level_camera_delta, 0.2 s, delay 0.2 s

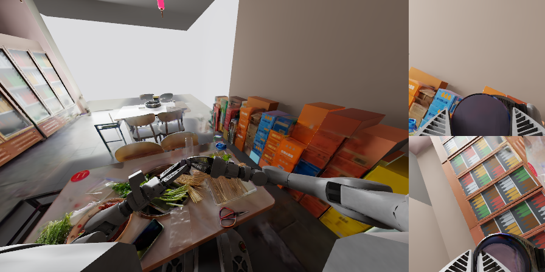R -73 398 426, -98 -16 15, -22 84 -50, 5. L -107 410 400, 73 -19 65, 53 -43 -73, 64. Base. Camera 664, 0 51 86, 100 0 0

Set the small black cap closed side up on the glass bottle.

R500500500500500500519 L500500500500500500496 B500500500
